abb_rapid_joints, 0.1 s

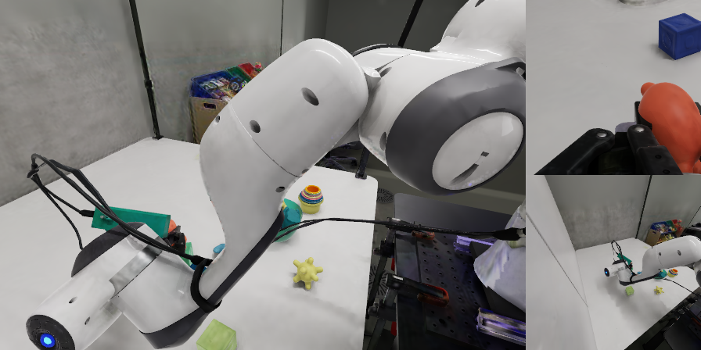R joints 30 75 -4 -60 -64 99 -39, 711 107 131, 28 -90 -34, -96 -26 -10, 30. Camera 318 479 571, 33 -80 -50, -93 -38 0
MoveAbsJ [30.3,74.7,-4.1,-59.9,-64.4,98.8,-39.1], vmax, fine, tool0;
g_MoveTo 30.1;

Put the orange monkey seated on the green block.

MoveAbsJ [29.9,76.3,-4.6,-58.5,-65.4,97.7,-38.8], vmax, fine, tool0;
g_MoveTo 0.1;
